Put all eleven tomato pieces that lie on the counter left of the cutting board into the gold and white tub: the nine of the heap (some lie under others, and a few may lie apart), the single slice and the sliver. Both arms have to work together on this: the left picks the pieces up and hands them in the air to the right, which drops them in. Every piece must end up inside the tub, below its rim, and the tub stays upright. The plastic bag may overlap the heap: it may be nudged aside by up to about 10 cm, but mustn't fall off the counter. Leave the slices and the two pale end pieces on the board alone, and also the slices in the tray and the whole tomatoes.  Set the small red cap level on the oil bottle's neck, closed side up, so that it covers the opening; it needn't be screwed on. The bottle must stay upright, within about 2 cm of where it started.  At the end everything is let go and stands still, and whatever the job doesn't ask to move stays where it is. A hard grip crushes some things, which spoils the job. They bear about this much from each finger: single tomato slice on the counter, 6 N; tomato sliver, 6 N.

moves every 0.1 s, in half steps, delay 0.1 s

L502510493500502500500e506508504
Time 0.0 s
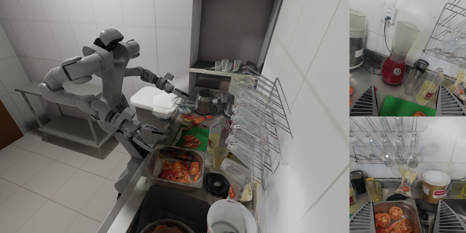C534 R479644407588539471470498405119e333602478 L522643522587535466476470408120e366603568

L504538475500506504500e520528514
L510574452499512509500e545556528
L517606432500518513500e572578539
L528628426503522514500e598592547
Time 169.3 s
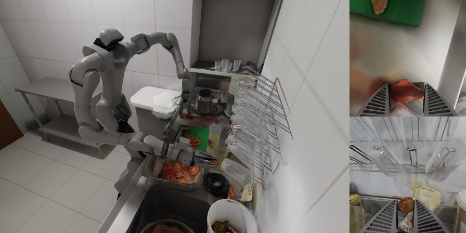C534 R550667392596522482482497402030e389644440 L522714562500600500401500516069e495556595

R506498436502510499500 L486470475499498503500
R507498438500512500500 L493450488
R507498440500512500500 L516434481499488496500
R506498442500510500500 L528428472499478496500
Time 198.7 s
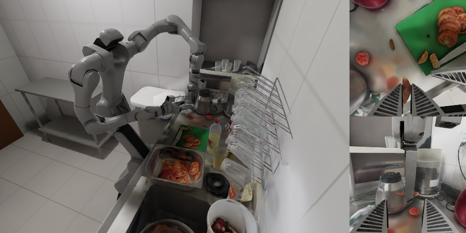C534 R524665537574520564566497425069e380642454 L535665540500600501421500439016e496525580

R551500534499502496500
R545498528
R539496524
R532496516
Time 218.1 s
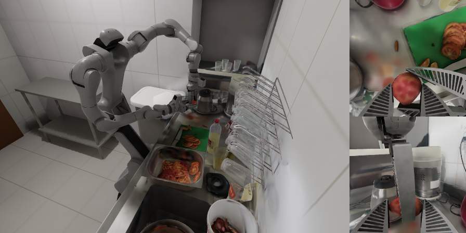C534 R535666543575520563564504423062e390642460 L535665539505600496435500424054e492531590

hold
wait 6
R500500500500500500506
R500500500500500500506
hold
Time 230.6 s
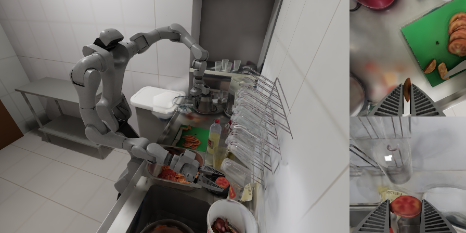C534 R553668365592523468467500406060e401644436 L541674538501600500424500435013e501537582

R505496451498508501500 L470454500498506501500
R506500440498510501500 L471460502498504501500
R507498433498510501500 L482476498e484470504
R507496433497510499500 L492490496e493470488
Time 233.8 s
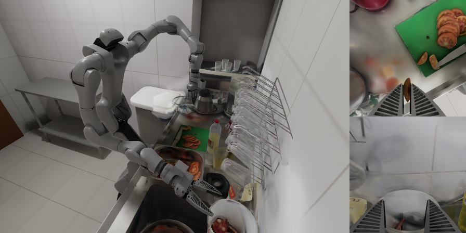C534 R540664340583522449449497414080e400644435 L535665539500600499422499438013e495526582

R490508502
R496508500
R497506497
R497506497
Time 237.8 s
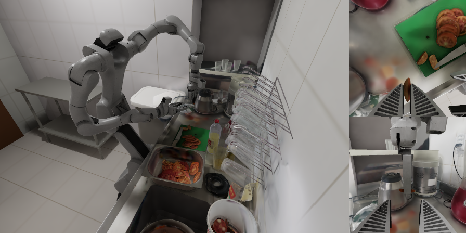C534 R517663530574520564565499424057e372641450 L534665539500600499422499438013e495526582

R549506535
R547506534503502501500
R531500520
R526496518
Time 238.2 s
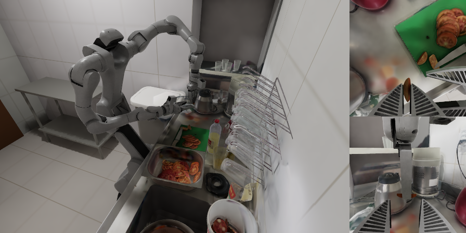C534 R526665537575520563565501424057e381642455 L534665539500600499422499438013e495526582

R527498522
R528498519
R519494510
R516496509
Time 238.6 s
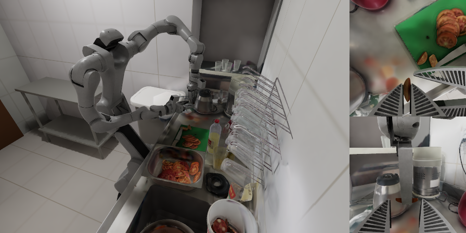C534 R530666540575520563565501424057e386642458 L534665539500600499422499438013e495526582

R515498512
R514498510
R514496508
R511496507
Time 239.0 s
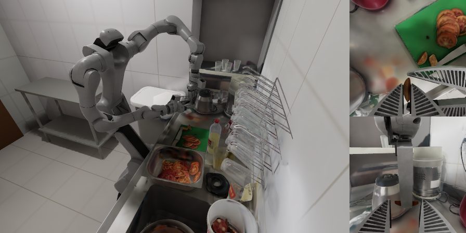C534 R532666542575520563565501424057e388642459 L534665539500600499422499438013e495526582

R511496507
R512498508
R512498508
R508496505
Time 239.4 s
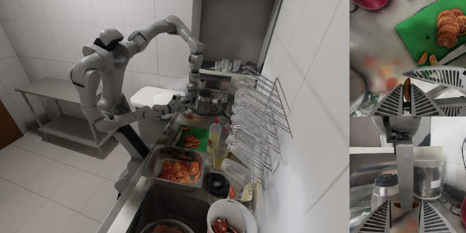C534 R534667543575520563565501424057e390642460 L534665539500600499422499438013e495526582

R505496502500500500489
R504496500500500500489
hold
hold
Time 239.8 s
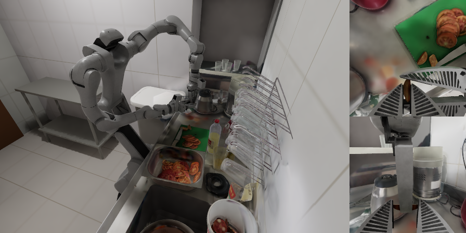C534 R535666544575520563564501424047e391642460 L534665539500600499422499438013e495526582

hold
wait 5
L500500500500500500515
L500500500500500500515
L500500500500500500508
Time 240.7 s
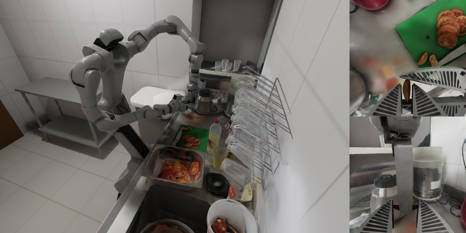C534 R535666544575520563564501424047e391642460 L535665539501600499422500438023e495525582

hold
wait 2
L500476500
L500452500
R501500474500504500500 L491448522
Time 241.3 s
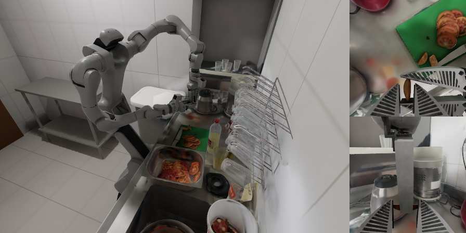C534 R535666544575520563564501424047e391642460 L535662539501600499422500438027e494525584

R503500445500508500500 L487452545
R504504430501512502500 L490464547
R503506433501512502500 L495470532
R503506433500512500500 L498484518e483486506
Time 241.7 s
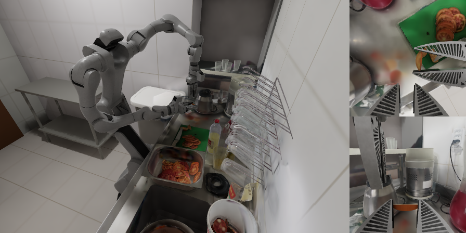C534 R536665534578520559560501420047e388642458 L533654546500600498422499438027e488523590

R505506432500512500500 L500494506e493482494
R503502433500510500500 L511492500
R503498433500510500500 L505496502
R503500433500512500500
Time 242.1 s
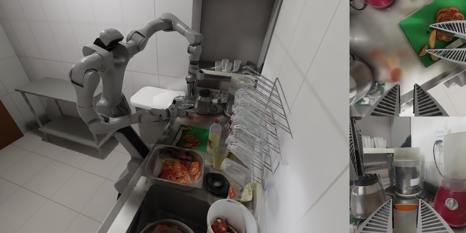C534 R538666520583520553554501416047e384643456 L532653548500600498422499438027e486521591

R503504433501512502500
R503504433501512502500
R505504432501512502500
R503504433501510502500 Le500490494
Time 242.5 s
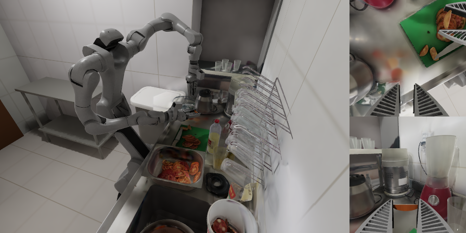C534 R539666507587520546547501412047e381643454 L532652548501600498422499438027e486521590

R503504433498510501500 Le501490491
R503506433498512501500 L505498496
R503506433500512500500
R503504433500512500500
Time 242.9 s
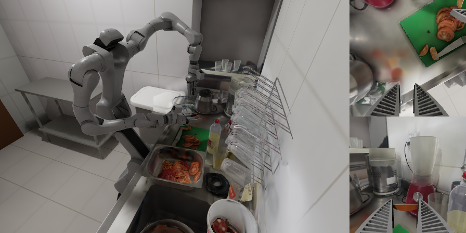C534 R540666493590521539540500408047e379642452 L532653548500600499422499438027e486520590

R503498433500512500500
R503496435500510500500
R503502433500510500500
R503504433501512502500
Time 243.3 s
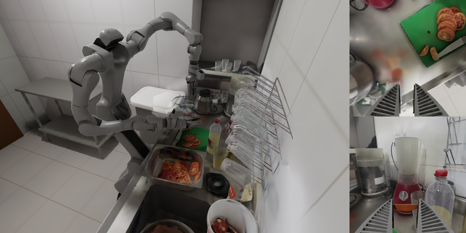C534 R542666480593521532532500405047e377642451 L533653548501600499422500438027e486520590

R503500435500512500500
R505502434500512500500
R505502432500512500500
R505500432500510500500
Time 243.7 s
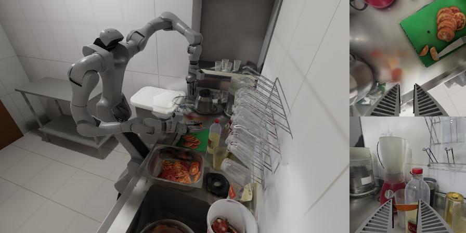C534 R543667467595521524524500403047e377642450 L532653548501600499422500438027e486520590

R503498433500510500500
R503498435500510500500
R503502435500512500500
R505504432500512500500
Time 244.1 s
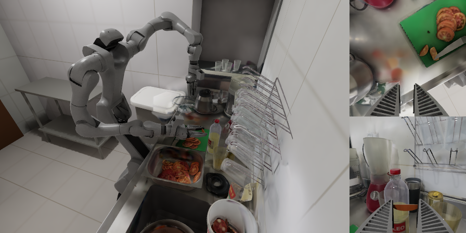C534 R545666453596521517517500401047e377643448 L532653548501600499422499438027e486520590

R505504432501512502500
R504500430500512500500
R505500432500512500500
R507500431500512500500
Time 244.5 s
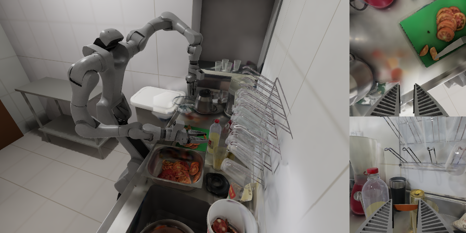C534 R546667440597522509509500400047e379643447 L532653548501600499422499438027e486520590

R507498431500510500500
R507502431500510500500
R505502432500512500500
R507500431500512500500
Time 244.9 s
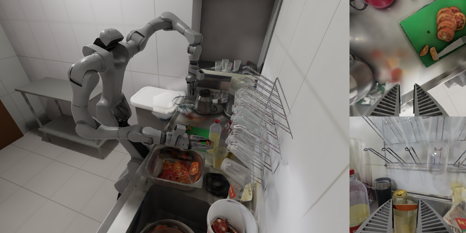C534 R547667426598522502502500400047e381643446 L532653548501600499422499438027e486520590

R507500431500512500500
R506502430500512500500
R504502430500512500500
R506500430500512500500
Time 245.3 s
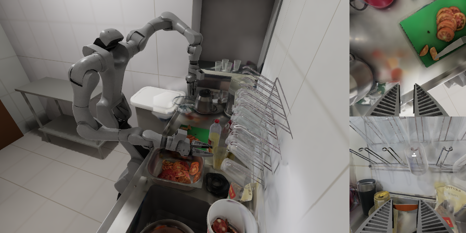C534 R548667413597522494493500400047e384644445 L532653548501600499422499438027e486520590

R507500431500510500500
R506500430500510500500
R507500431500512500500
R507502431500512500500
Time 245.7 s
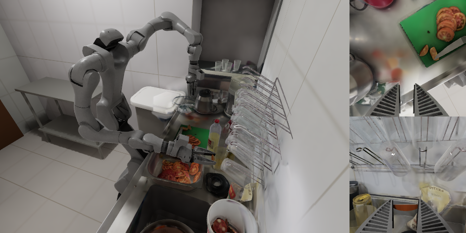C534 R550667399597522486486500401047e388644443 L532653548501600499422499438027e486520590

R504502430500512500500
R506500430500512500500
R506498430500512500500
R506498430500512500500
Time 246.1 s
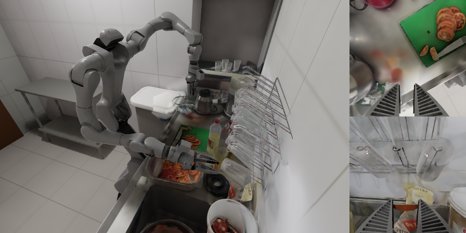C534 R551667386595522479478499402047e393644441 L532653548501600499422499438027e486520590

R506500430500512500500
R506500430500512500500
R506498430500512500500
R506498430500512500500
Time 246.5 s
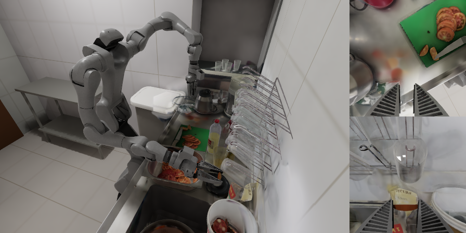C534 R552667372593523471470499404047e398644438 L532653548501600499422499438027e486520590

R504498430500512500500
R504498430500512500500
R506498430500512500500
R505496428500512500500
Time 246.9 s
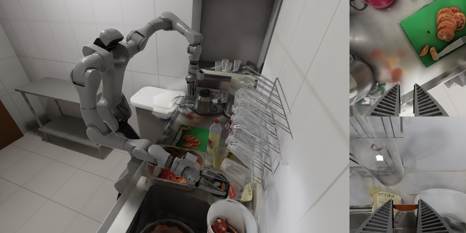C534 R554668359590523464463499407047e404644435 L532653548501600499422499438027e486520590

R505494428499512498500
R505494428499512498500
R505492428499512498500
R507490427497512499500
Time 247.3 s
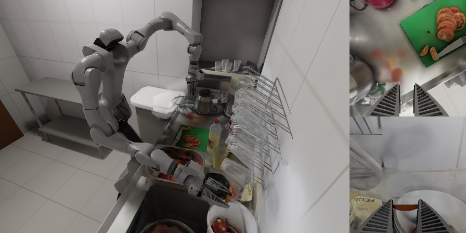C534 R555669345587524457456499410047e411642431 L532653548501600499422499438027e486520590

R507490427497512499500
R505490432497510499500
R503490439497508499500
R501492461497506499522
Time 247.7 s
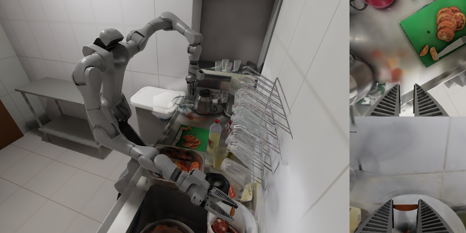C534 R556669333584524451450499414047e417640428 L532653548501600499422499438027e486520590

R498492484497504499522
R497494493498502501512
R498494494
R498496494
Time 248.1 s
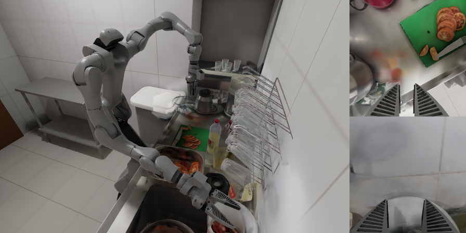C534 R557668330583523449448499415068e419639426 L532653548501600499422499438027e486520590

R498498494
R496498495
R474488512
R450478527
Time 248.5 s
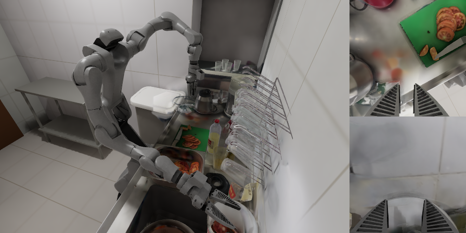C534 R556666330583523449448498415068e418639427 L532653548501600499422499438027e486520590

R438488540
R459502528
R459500528
R449488534
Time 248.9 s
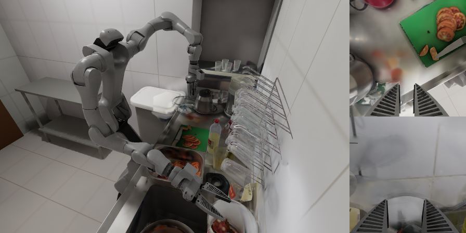C534 R547662335583522448448497415068e408642431 L532653548501600499422499438027e486520590

R444488540
R459500528
R466502523
R468498523
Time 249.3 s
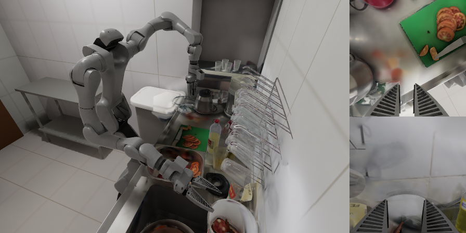C534 R538659340583522448448497415068e399644435 L532653548501600499422499438027e486520590

R472496521
R477500517
R480502514
R483502513
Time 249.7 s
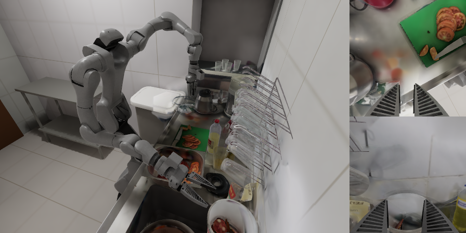C534 R533657343583522448448497415068e394644437 L532653548501600499422499438027e486520590

R487502511
R489502511
R488502509
R488502509
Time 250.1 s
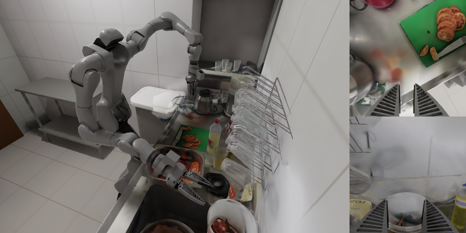C534 R531656345583523449448497415068e391644439 L532653548501600499422499438027e486520590

R488504509
R492504507
R495506504
R497506503
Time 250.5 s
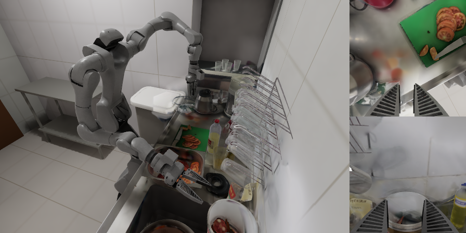C534 R529656346583523449448497415068e390644439 L532653548501600499422499438027e486520590

R499504503
R499504503
R499504503
hold
hold
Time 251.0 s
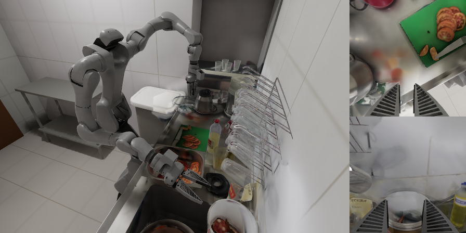C534 R529656346583523449448498415068e389644440 L532653548501600499422499438027e486520590

hold
hold
hold
hold
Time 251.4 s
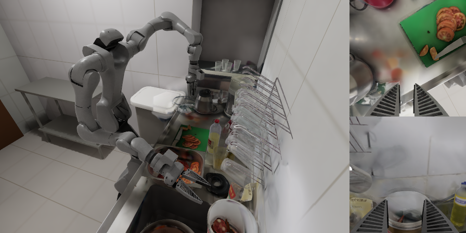C534 R529656346583523449448498415068e389644440 L532653548501600499422499438027e486520590

hold
hold
hold
hold
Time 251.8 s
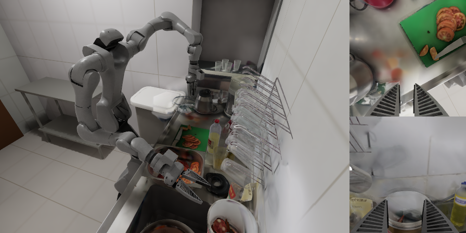C534 R529656346583523449448498415068e389644440 L532653548501600499422499438027e486520590

hold
hold
hold
hold
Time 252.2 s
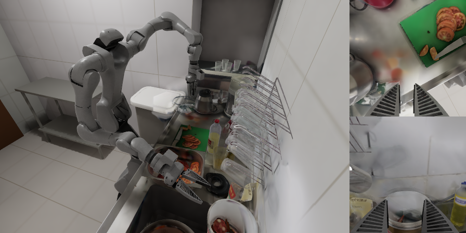C534 R529656346583523449448498415068e389644440 L532653548501600499422499438027e486520590

done
